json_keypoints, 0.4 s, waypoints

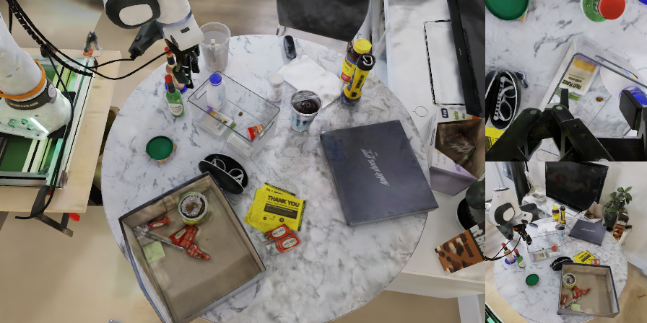R 446 56 211, 9 -6 -99, 21 98 -4, 56. Camera 602 -595 974, -1 45 -89, 100 2 0
{"arm": {"points": [435.1, 63.9, 330.6, 437.7, 19.4, 212.9, 453.6, 93.5, 209.6]}}

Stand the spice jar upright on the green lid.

{"arm": {"points": [587.3, 13.5, 283.2, 617.8, -45.8, 176.5, 609.5, 27.4, 160.1]}}
